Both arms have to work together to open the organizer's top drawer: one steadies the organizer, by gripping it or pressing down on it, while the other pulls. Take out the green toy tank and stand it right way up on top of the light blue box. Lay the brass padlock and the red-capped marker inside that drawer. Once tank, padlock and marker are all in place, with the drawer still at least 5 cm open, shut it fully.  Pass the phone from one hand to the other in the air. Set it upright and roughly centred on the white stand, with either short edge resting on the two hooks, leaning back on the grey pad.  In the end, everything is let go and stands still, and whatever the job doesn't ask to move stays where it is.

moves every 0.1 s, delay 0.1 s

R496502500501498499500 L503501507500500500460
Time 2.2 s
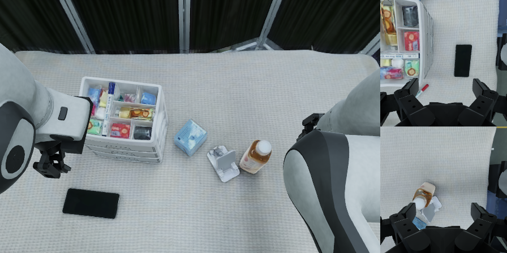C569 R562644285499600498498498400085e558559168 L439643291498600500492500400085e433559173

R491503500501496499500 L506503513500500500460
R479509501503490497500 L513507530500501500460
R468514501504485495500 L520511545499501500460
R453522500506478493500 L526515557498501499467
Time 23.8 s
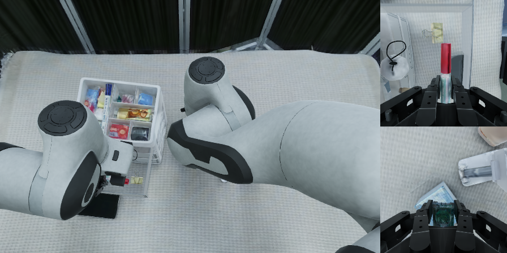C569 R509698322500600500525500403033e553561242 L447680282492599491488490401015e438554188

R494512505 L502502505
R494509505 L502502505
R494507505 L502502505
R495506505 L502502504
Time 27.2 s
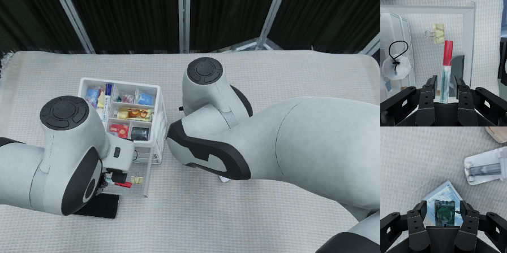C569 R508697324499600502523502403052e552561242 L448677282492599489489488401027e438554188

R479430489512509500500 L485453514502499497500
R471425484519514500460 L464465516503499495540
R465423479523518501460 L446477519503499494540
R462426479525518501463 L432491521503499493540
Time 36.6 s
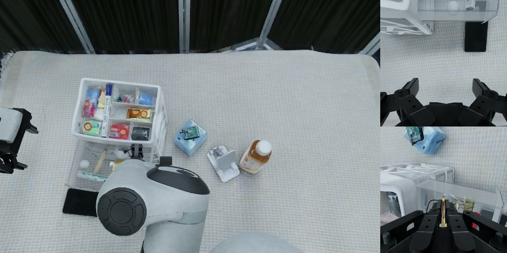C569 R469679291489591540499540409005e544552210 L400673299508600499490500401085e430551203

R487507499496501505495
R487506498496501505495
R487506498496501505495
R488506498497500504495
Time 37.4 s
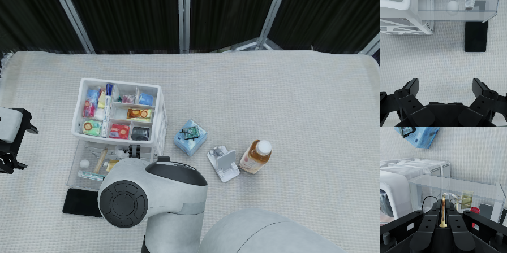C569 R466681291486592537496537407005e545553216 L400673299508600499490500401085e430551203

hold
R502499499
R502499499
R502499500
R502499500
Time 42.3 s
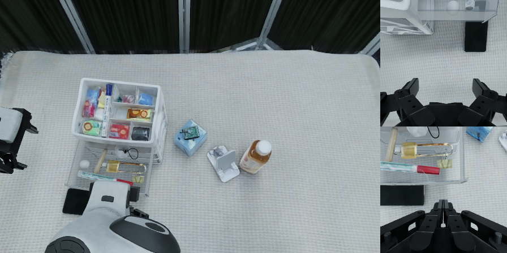C569 R464677263501596526600501490001e549552200 L400673299508600499490500401085e430551203

R497504505
R499503502
hold
R501499499
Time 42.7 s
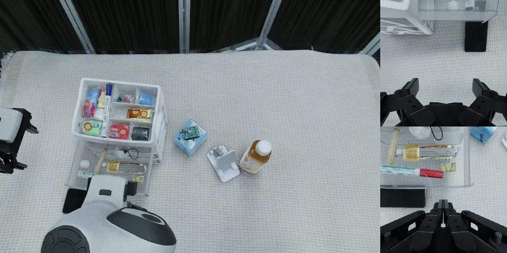C569 R463678265502597525600500491001e547552203 L400673299508600499490500401085e430551203

R502498498
R502497498
R502498498
R501498498
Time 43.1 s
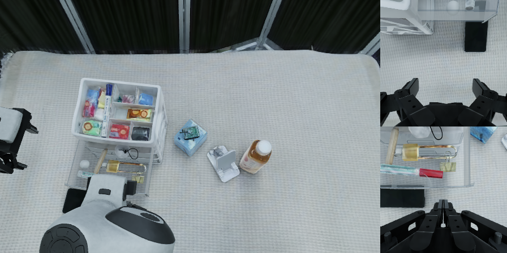C569 R464678265503597525600500491001e547552203 L400673299508600499490500401085e430551203

R501498498
R501498498
R501498498
R501498502
R502498506
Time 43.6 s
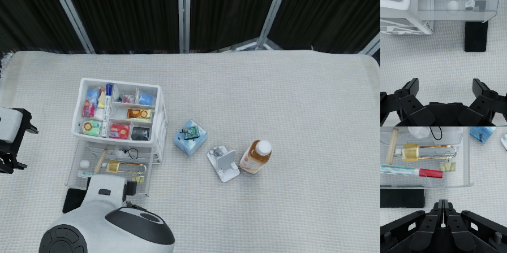C569 R463678265503597525600500490001e547552203 L400673299508600499490500401085e430551203

R503499511
R503500517
R504500526
R504501533
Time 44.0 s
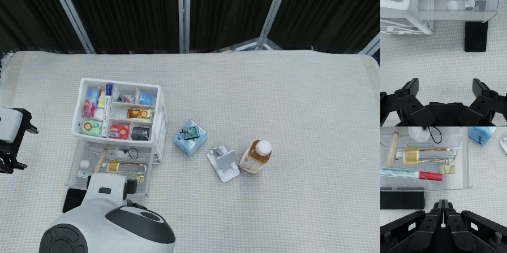C569 R464677267503596526599500490001e547552203 L400673299508600499490500401085e430551203

R503502540
R502505544
R501506548
R501507549498498500499
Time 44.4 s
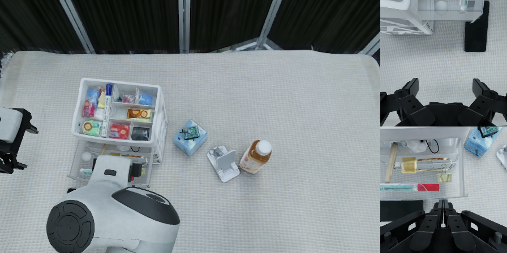C569 R466676278504596528599500488001e547552207 L400673299508600499490500401085e430551203

R500508548498498500499 L505503495500500498500
R499508546497498501499 L509507491500500496500
R498508538497497501499 L523517477499500493500
R498508532497497501499 L536526465500500489500
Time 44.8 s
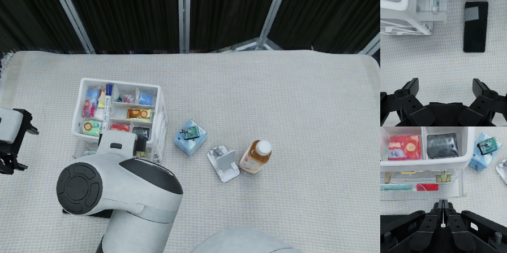C569 R468676290504596527599500488001e545553213 L401674297509600498490499400085e430551202

R497508526498497501499 L551534452500500485500
R497508522498497500499 L559538444502500482500
R497508520498497500499 L561541443503500482500
R497508519 L560543444504500483500
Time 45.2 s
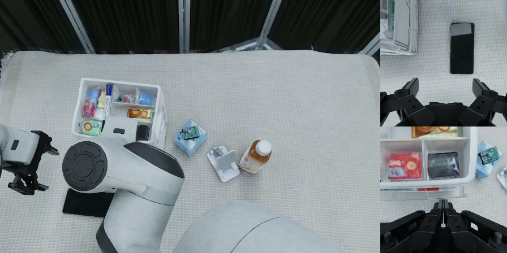C569 R468676295504596527599499489001e544553217 L416686283524597492491495401085e429552200

R497507515 L548547456505500486500
R498507512 L537550467505500490500
R498507509 L521554481504500494500
R498507508 L508559488503501499500
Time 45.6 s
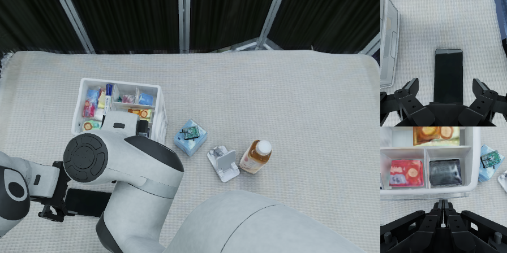C569 R468676297504596527599499489001e544554219 L430699272539592497492500400085e428552204

R498507507 L498555492
R498507507 L493548494498503504500
R499506507 L489533497498502504500
R499505505 L488520501499502503500
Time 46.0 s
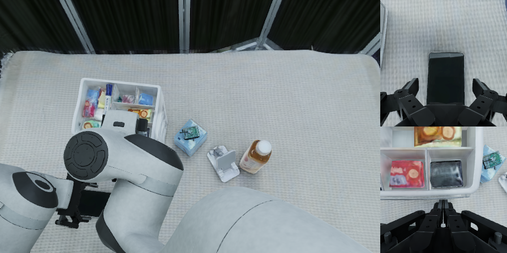C569 R467677298504596526599499490001e543554220 L433710270540592497491500400085e429552220

R499503503 L488511501
L490506501
L493504499
L494503498
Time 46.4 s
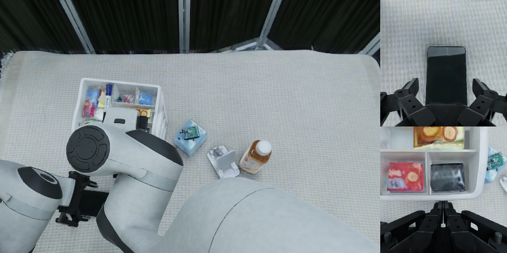C569 R467678299504597525600499491001e543555222 L431713271539592495490499401085e430553228

L495503498
L497503498
L498502498
L500501498
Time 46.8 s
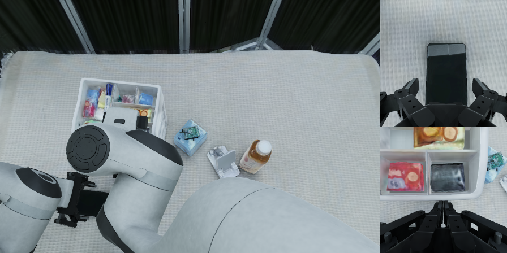C569 R467678299504597525600499491001e543555222 L429714270538592496490500401085e430553229

hold
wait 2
L501503500
L500506501
L500510501
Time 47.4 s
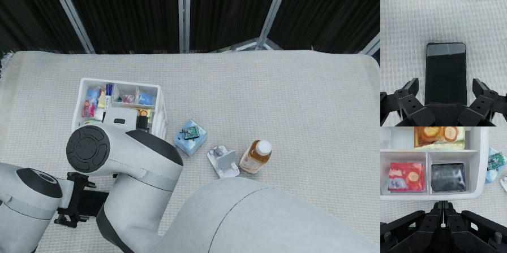C569 R467678299503597525600499491001e543555222 L430715270538592497490500400085e431554230

L499512502
L499513503
L499513504
L500510504
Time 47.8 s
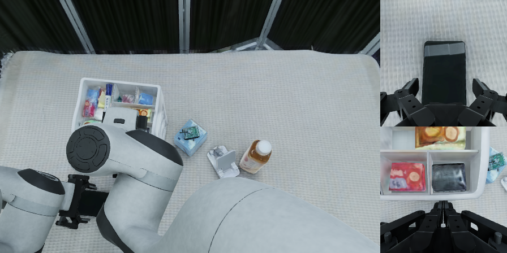C569 R467678299503597525600499491001e543555222 L429717269538592497491501400085e432555234

L500507504
L500504504
R502500499 L501502505
R502500499 L501501505
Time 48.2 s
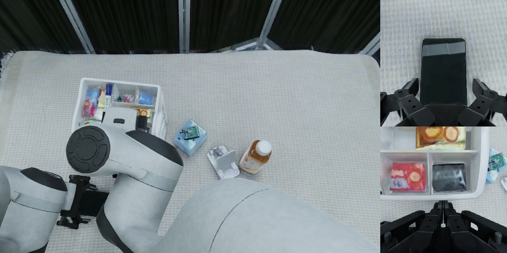C569 R467678299503597526600500491001e543555222 L429719269538593496490500401085e432556237

R501501499 L501501505
R501502499 L501501504
R501502499 L501501502
R501502499
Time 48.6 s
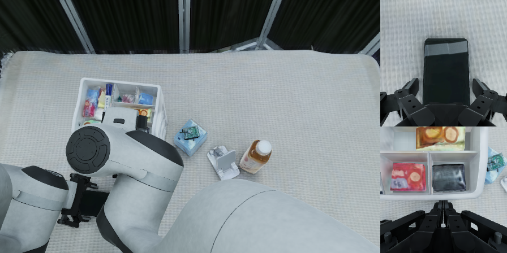C569 R467677299503597526600500491001e543555222 L430719271537593496489500401085e433556238

R501502499
hold
hold
hold
hold
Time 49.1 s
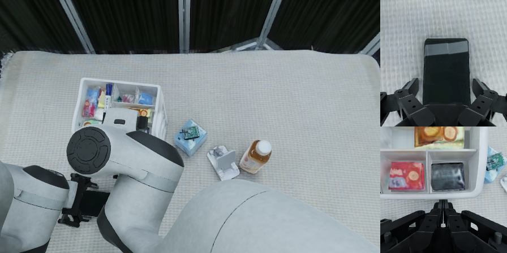C569 R467678299503597526600499491001e543555222 L429719270537593496489500401085e433556239

hold
hold
hold
L501499500500500500460
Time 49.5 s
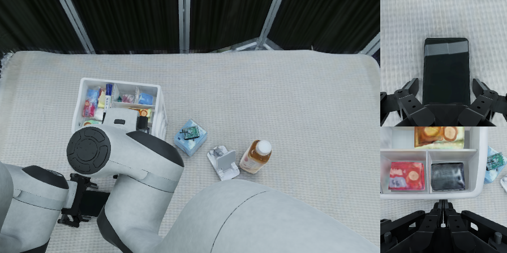C569 R467678299503597526600499491001e543555222 L429719270537593496490500401085e433556239

L500499500500500500460
L500499500500500500460
L500499500500500500460
L500500500500500500460
